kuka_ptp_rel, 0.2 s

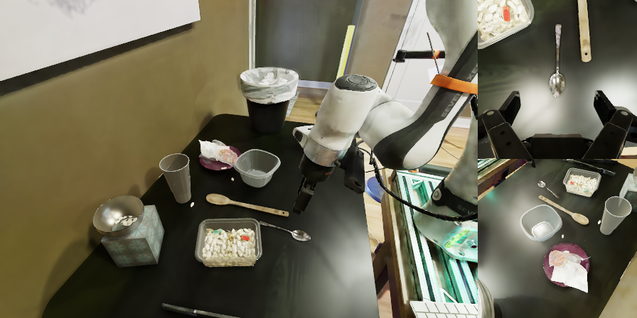R joints 10 -3 1 -166 -22 173 32, 376 92 154, 18 0 -98, -3 -100 -1, 89. Camera 350 561 641, 32 -73 -60, -93 -38 -4

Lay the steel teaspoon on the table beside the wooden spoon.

PTP_REL {A1 -0.83, A2 0.04, A3 0.84, A4 -0.06, A5 0.02, A6 0.10, A7 0.00}
